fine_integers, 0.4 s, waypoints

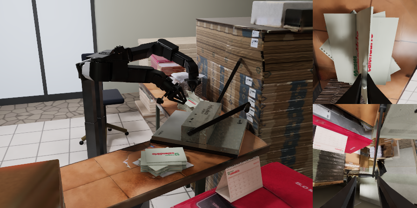R 586 -283 303, 77 0 -63, -2 100 -2, 34. L 478 390 145, 6 3 -100, -75 -66 -7, 8. Camera 942 -1669 807, -32 88 -34, 94 34 0
58566,-28300,30308,-320,22558,-187,3421,47792,39048,14488,-28103,12700,-658,838

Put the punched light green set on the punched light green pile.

58570,-28284,30314,-344,22577,-192,3524,44444,36993,10317,-28412,12887,-300,0
